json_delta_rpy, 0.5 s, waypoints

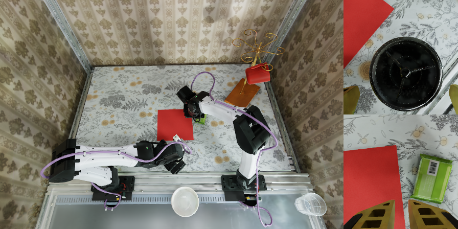R 338 -87 72, 35 -4 -94, -8 -100 1, 13. L 105 15 98, 34 -38 -86, -76 -65 -1, 93. Camera -160 6 933, 50 2 -87, 0 -100 -2

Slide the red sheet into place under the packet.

{"right": {"position": {"x": 0.6, "y": 1.3, "z": 4.6}, "rotation": {"roll": 0.5, "pitch": -0.6, "yaw": -0.1}, "grip": 0.03}, "left": {"position": {"x": 0.1, "y": -0.3, "z": -0.5}, "rotation": {"roll": 0.1, "pitch": 0.0, "yaw": 0.0}}}
